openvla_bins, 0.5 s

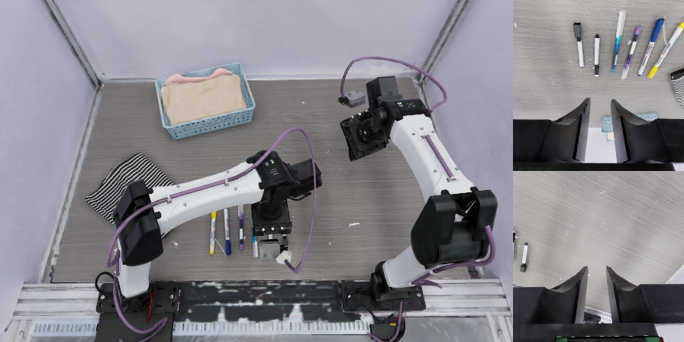R 261 -47 918, -17 12 98, 90 -38 20, 29. L 29 94 865, 1 48 88, -100 8 -3, 31. Camera 949, -2 -49 -87

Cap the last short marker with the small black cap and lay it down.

done
